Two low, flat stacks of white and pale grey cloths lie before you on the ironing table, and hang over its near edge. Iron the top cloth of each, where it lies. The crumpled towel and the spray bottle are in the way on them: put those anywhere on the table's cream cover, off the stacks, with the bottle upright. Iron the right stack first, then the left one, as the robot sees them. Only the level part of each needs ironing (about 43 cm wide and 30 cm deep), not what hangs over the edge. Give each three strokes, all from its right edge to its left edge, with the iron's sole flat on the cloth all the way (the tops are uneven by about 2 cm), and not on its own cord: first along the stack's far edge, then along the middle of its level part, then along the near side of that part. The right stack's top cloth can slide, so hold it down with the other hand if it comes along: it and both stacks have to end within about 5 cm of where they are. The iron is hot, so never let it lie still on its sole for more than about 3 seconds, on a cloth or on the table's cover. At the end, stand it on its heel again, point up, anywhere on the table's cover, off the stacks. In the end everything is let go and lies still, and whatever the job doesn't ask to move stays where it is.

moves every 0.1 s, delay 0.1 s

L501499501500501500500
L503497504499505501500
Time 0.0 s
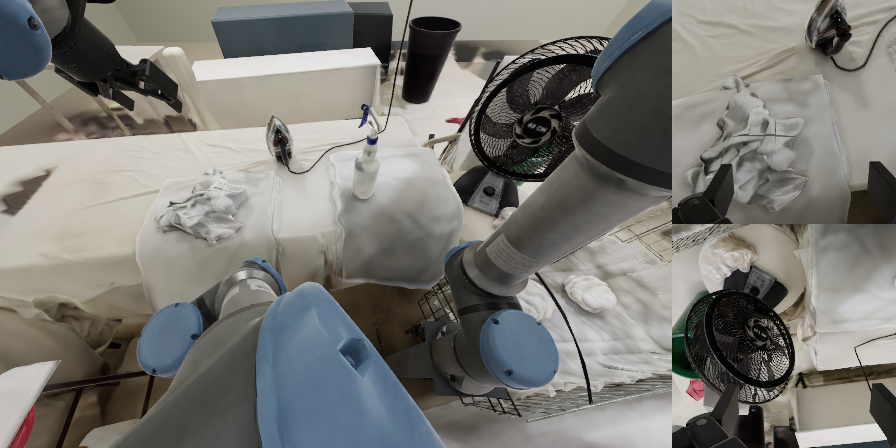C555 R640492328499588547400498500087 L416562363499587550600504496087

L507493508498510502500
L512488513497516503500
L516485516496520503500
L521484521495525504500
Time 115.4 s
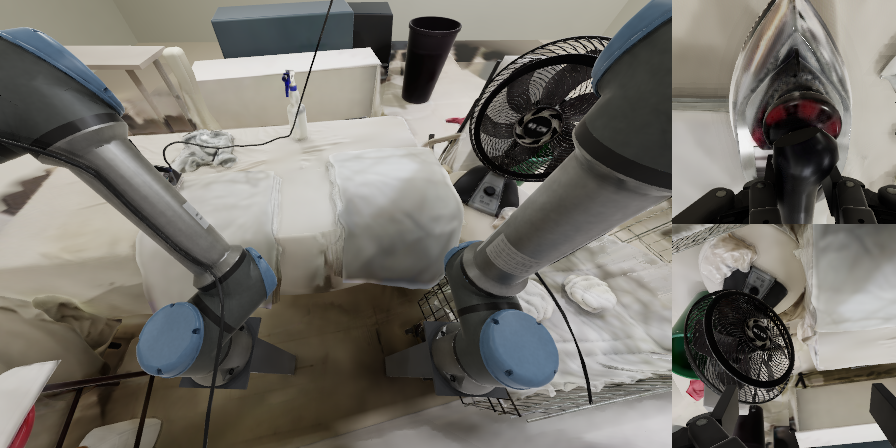C555 R640492328499588547400498500087 L332638404535594501490503599031

L482500498
L482501497
L485501497
L485493497500500505490
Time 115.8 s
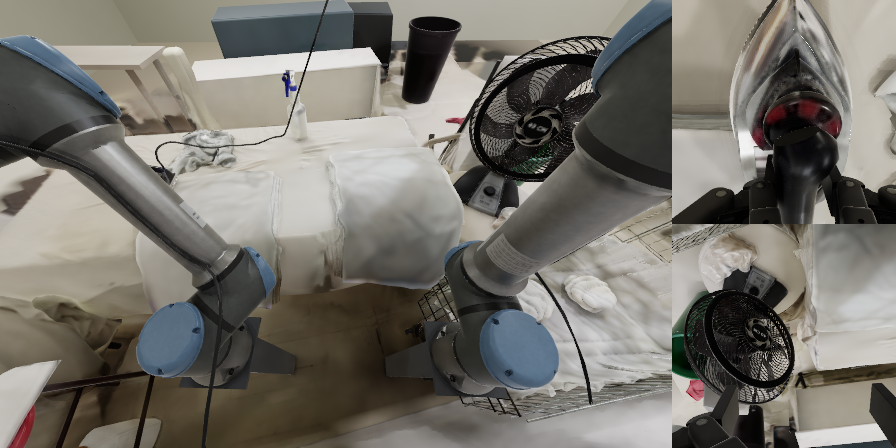C555 R640492328499588547400498500087 L326638404535594501490503599031

L485485498499500509490
L495472500500500511490
L508465503502501509490
L529459507503501509490
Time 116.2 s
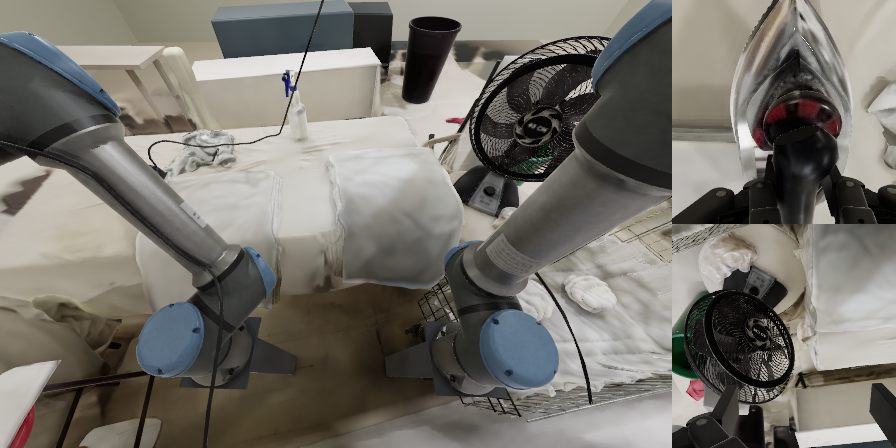C555 R640492328499588547400498500087 L322632403526597500489502599031

L541459509503501509490
L551458511502501509490
L550458511503501508490
L550459511502500505490
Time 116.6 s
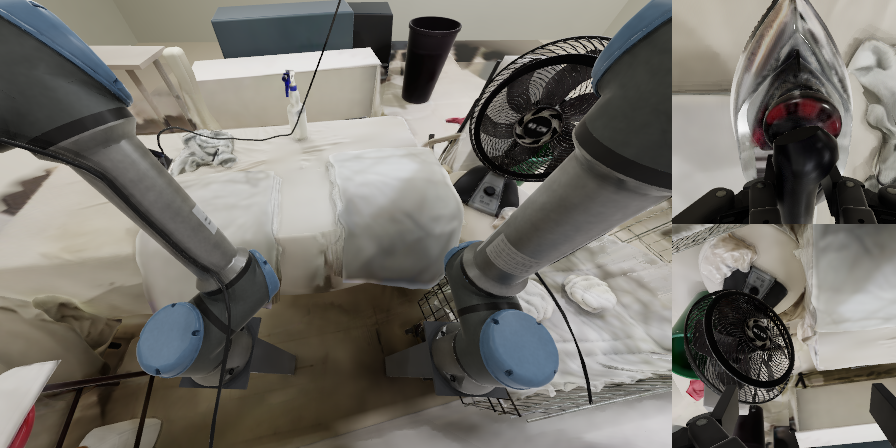C555 R640492328499588547400498500087 L337618406515599504491498600031

L550459511
L550458511
L550457512
L533471508
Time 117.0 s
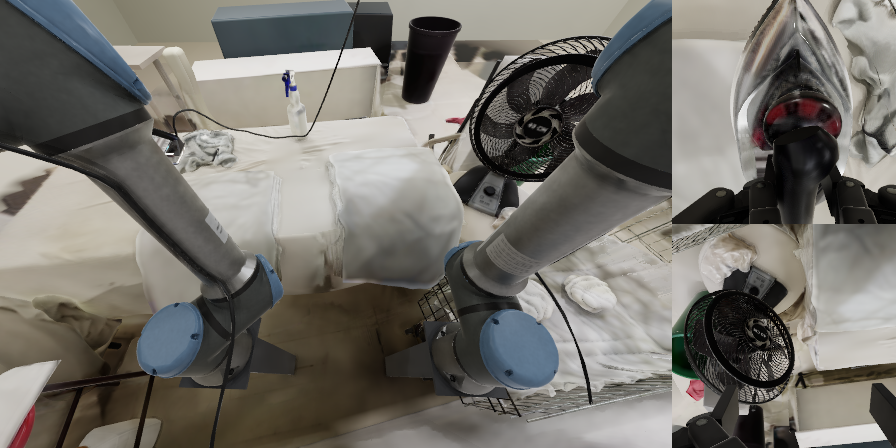C555 R640492328499588547400498500087 L355603410512599505490497599031

L514487503
L500498500
hold
hold
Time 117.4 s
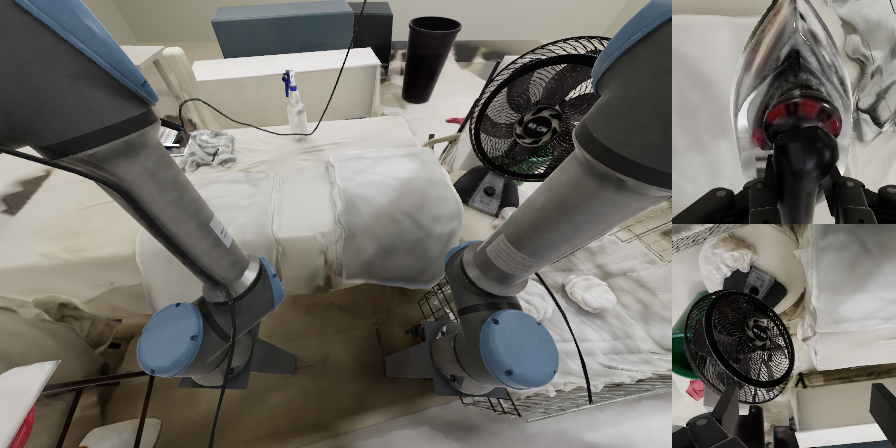C555 R640492328499588547400498500087 L361598412512599505491496599031

hold
hold
hold
hold
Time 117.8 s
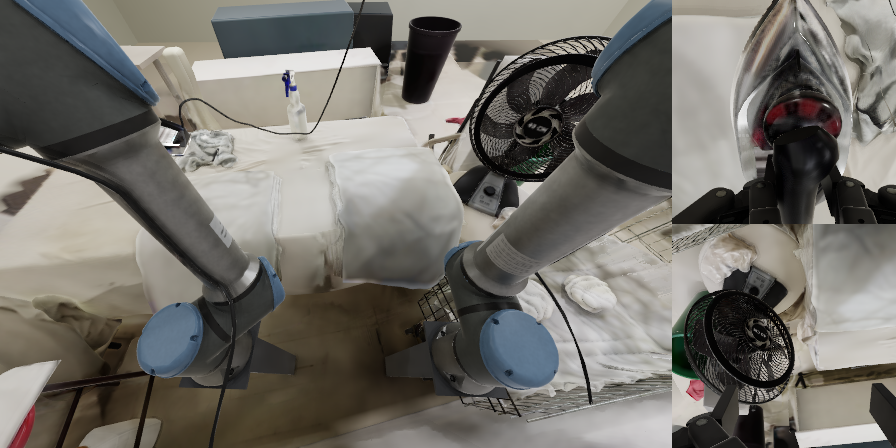C555 R640492328499588547400498500087 L361598412512599505491496599031

hold
hold
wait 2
L504502500
L517509500
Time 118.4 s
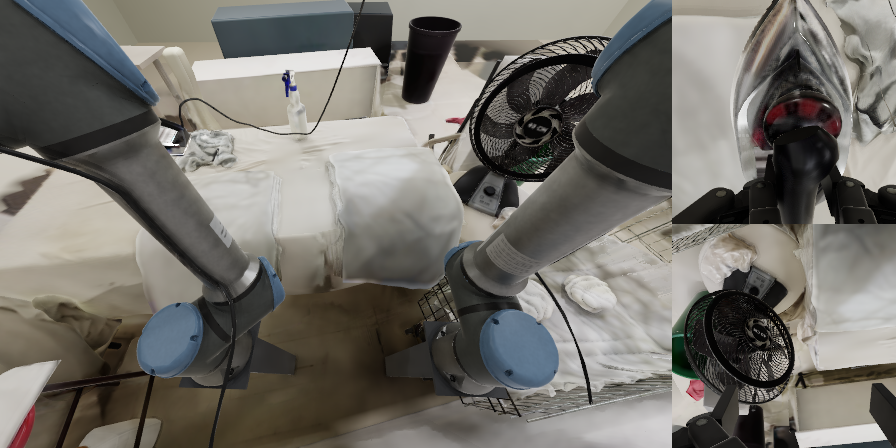C555 R640492328499588547400498500087 L361598412512599505491496599031

L537520500501500499490
L557530498
L572538493503501498490
L582543486503501498490
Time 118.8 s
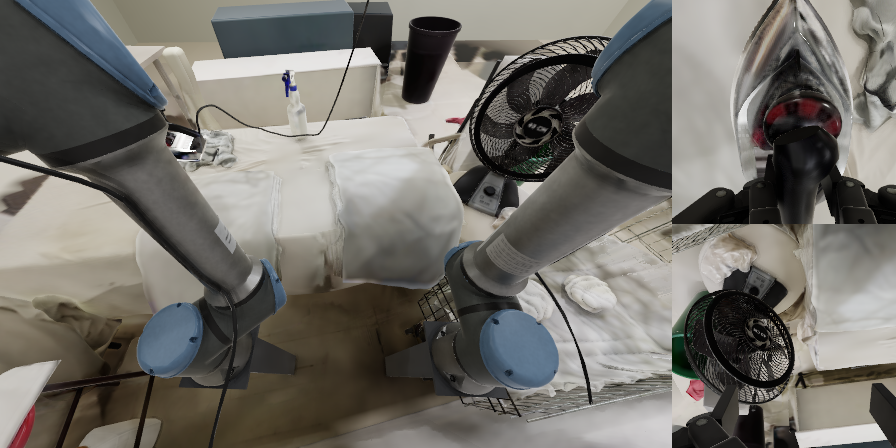C555 R640492328499588547400498500087 L375606411513599506490495599031

L589548478503500497490
L590548471502500497490
L586548465502500496490
L578544462502501497490
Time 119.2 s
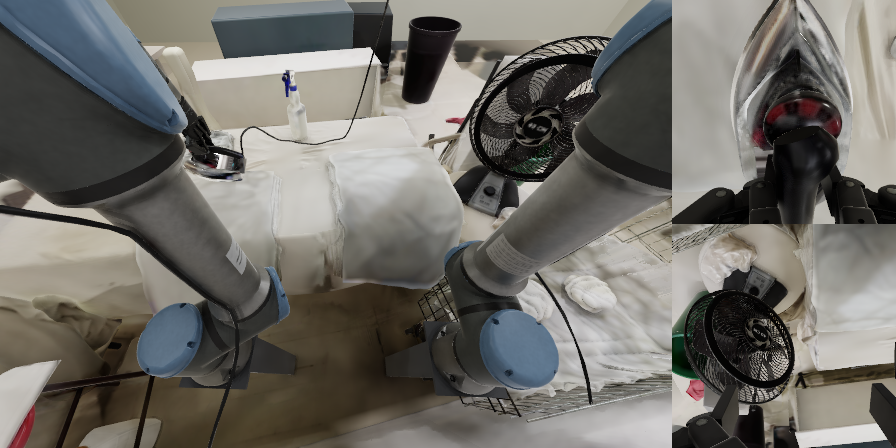C555 R640492328499588547400498500087 L406622403516598510490492599031

L566538463501500497490
L551529468
L532518479501500498490
L515508490
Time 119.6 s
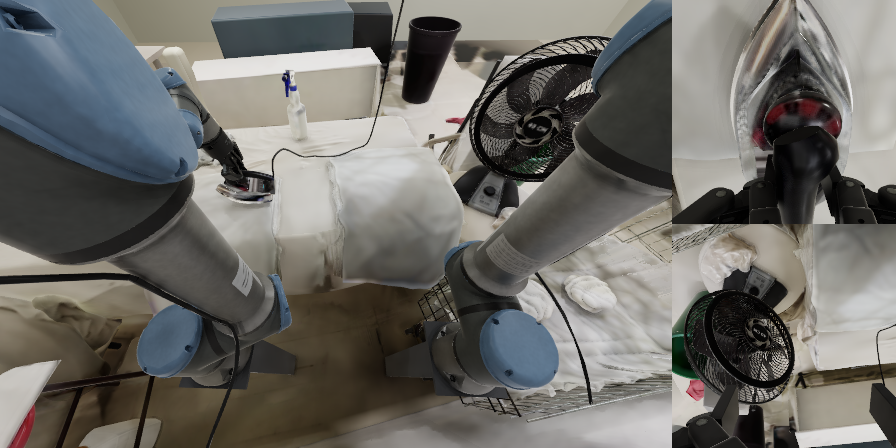C555 R640492328499588547400498500087 L428635390519598511490491599031

L505502498
hold
hold
hold
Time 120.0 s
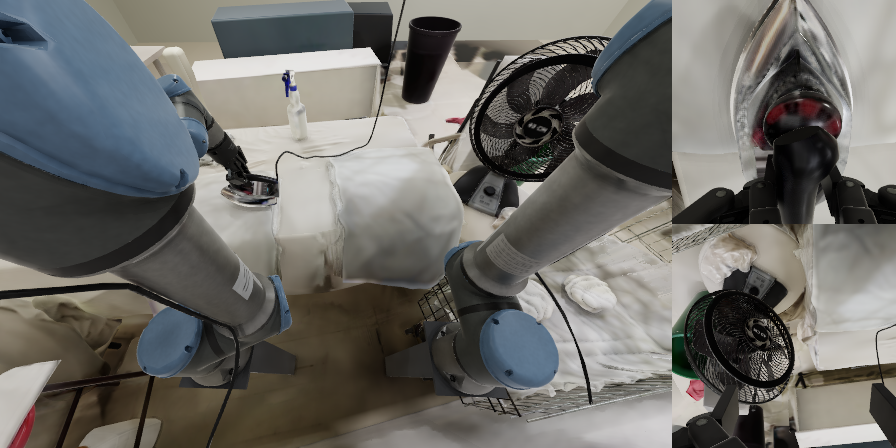C555 R640492328499588547400498500087 L430636388519597512490490599031

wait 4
L502506500500501494490
L504512500501502488490
L503514499501501487490
L504511499501501485490
L504509499501501483490
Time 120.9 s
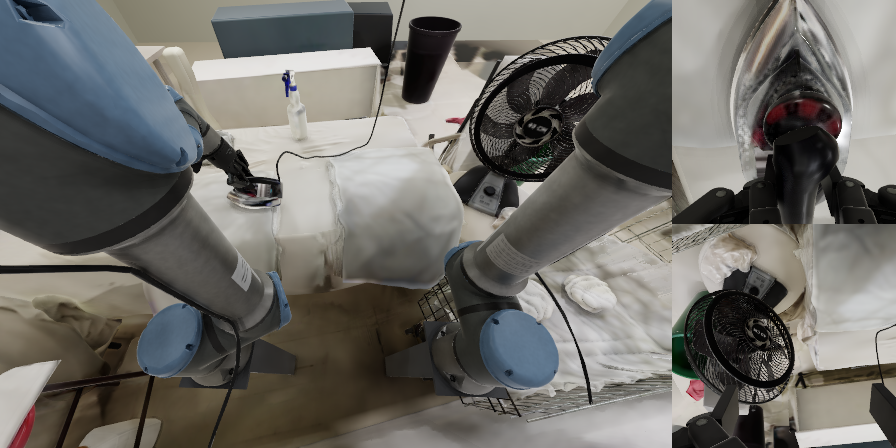C555 R640492328499588547400498500087 L432640389532594513491490599031

L504506499502502480490
L504503500502502480490
L502502499501501488490
L500503500500500495490
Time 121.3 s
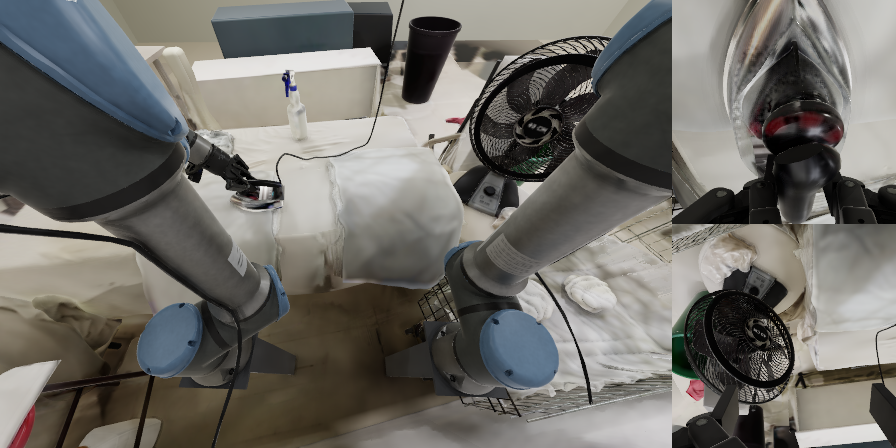C555 R640492328499588547400498500087 L433642388553584513491490599031

L499505499500500500514
L500507499499500500507
L503506499499500500507
L500500500500500500500
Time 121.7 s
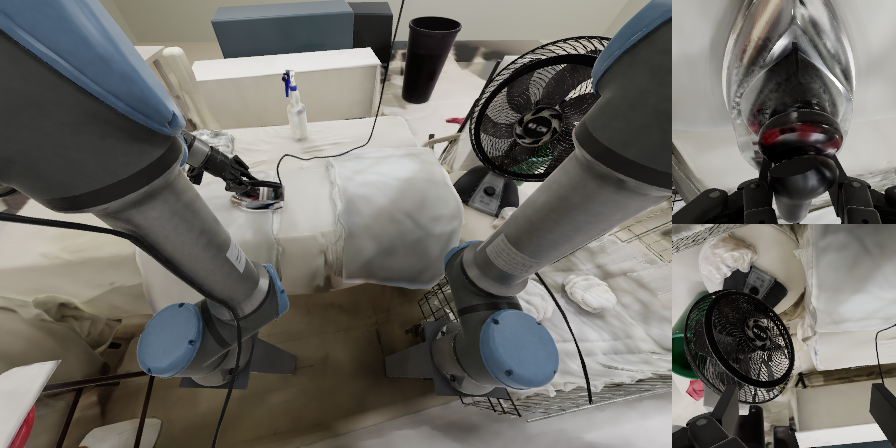C555 R640492328499588547400498500087 L433642389555583514491490599038

L500500500
L499496499
L500498499
L499499499
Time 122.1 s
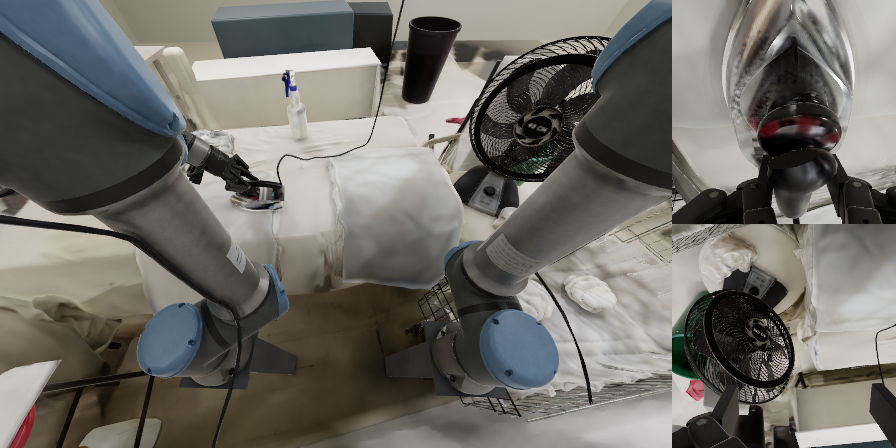C555 R640492328499588547400498500087 L434642389555582514491489599037

L499498499
L501501499
L502504499499499500500
L504505499
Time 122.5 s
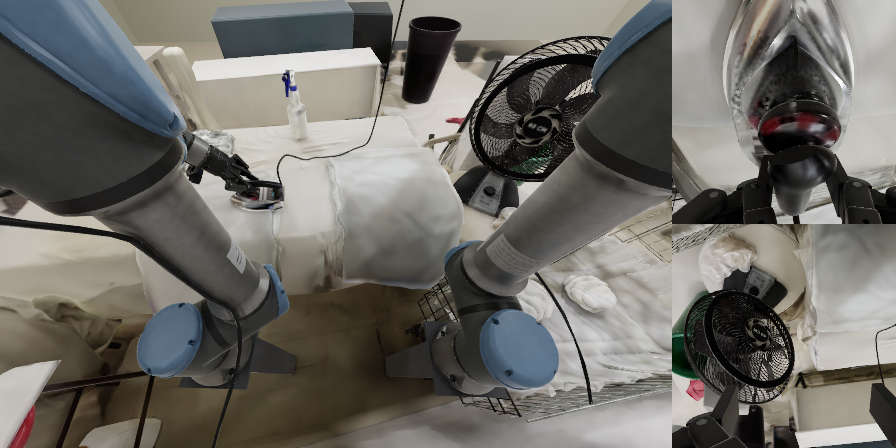C555 R640492328499588547400498500087 L434641389555583514491489599037

L504503499
L502502499500500500463
L500501499500500500463
L495501498499500502464
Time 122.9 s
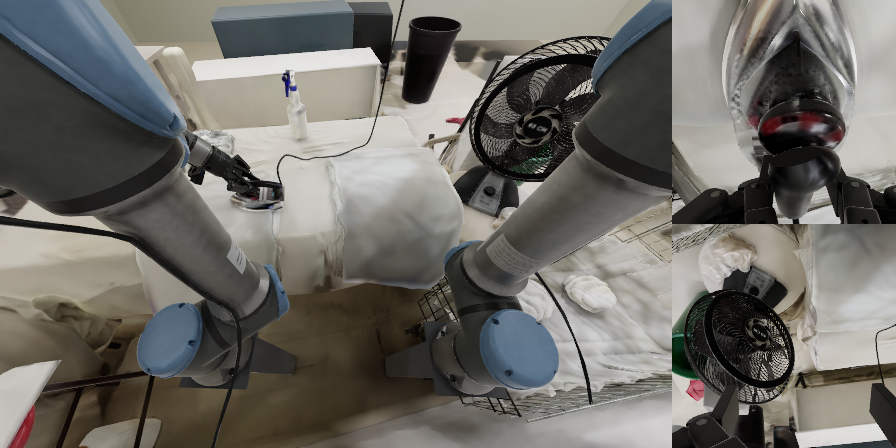C555 R640492328499588547400498500087 L435642389555583514490490599033

L490500498499499505470
L484500498499499505470
L483499498500500504470
L482499497
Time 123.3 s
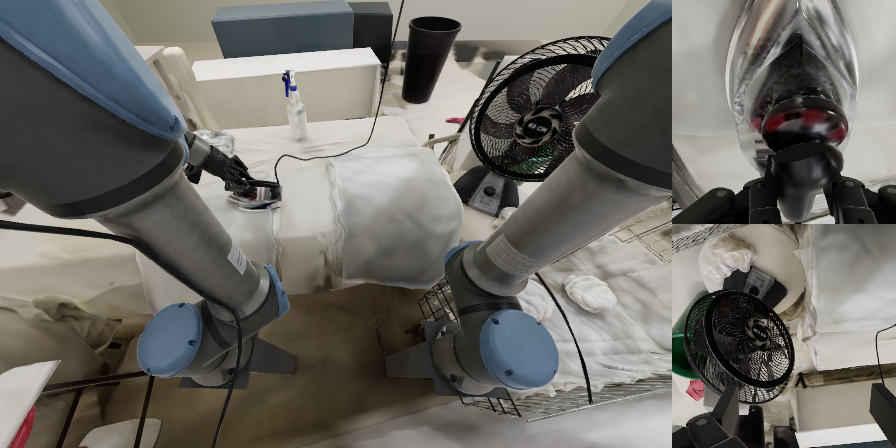C555 R640492328499588547400498500087 L431642388551585514490490599031

L483499498500500502490
L482499498
L482499498500499502490
L481499498500499502490
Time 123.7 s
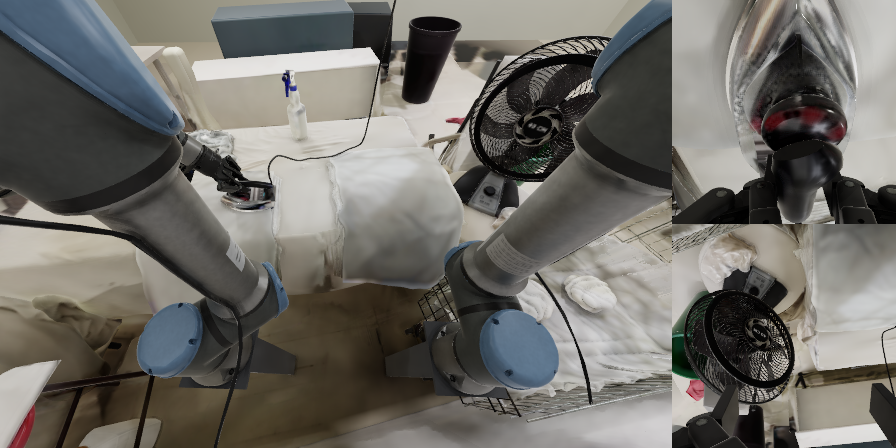C555 R640492328499588547400498500087 L426642388549586513491490599030

L482499498499500503490
L487499499
L487499499
L486499498500499501490
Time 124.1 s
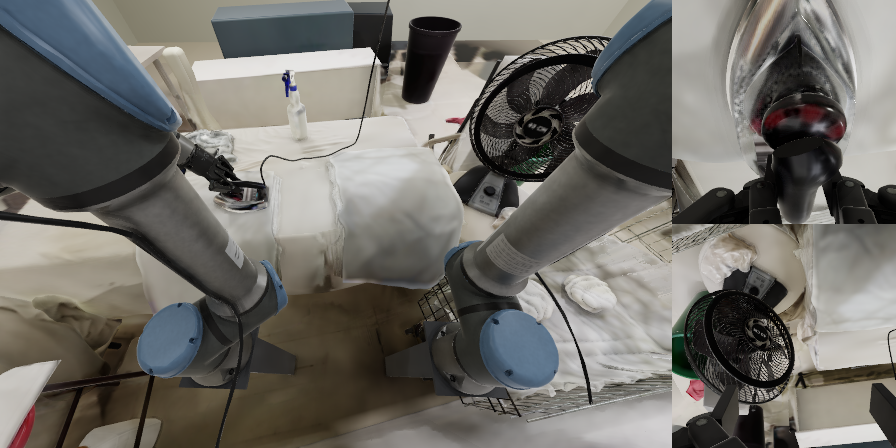C555 R640492328499588547400498500087 L420641387547587513491490599030

L482499498
L482499498
L482499498500500501490
L482499498500500502490
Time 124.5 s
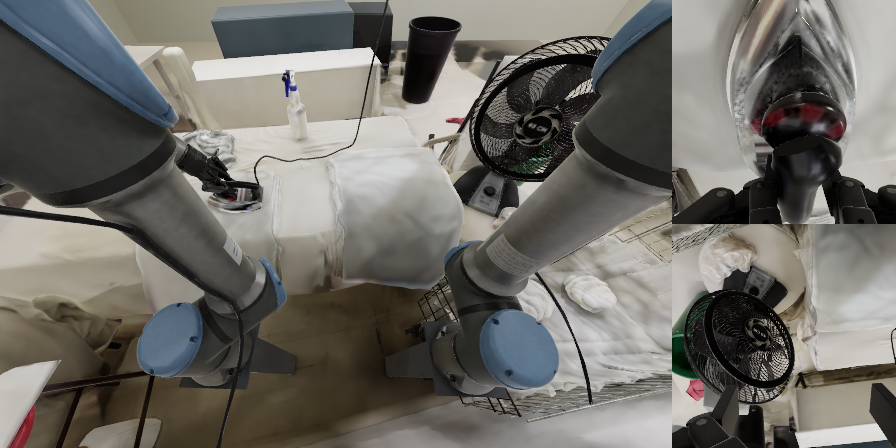C555 R640492328499588547400498500087 L414641386546588513490490599030

L483499498
L482499498
L487499498
L487499498500500501490
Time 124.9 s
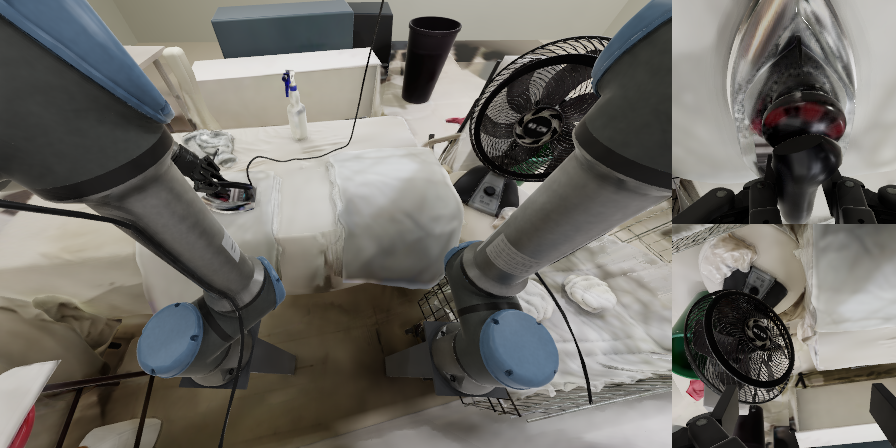C555 R640492328499588547400498500087 L409641386545589513490490599030

L487499498
L483499498500500502490
L483499498
L482499498
